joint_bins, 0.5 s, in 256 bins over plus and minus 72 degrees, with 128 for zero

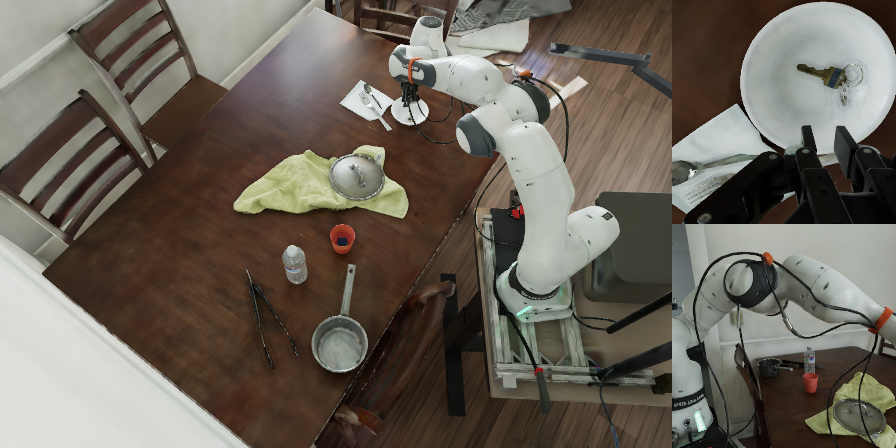R joints -54 55 -16 -71 23 126 -94, 335 -687 87, 8 -2 -100, -30 95 -4, 22. Camera 502 484 1363, 3 -46 -89, -100 -7 0

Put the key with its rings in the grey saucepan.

128 129 128 127 128 130 126 64
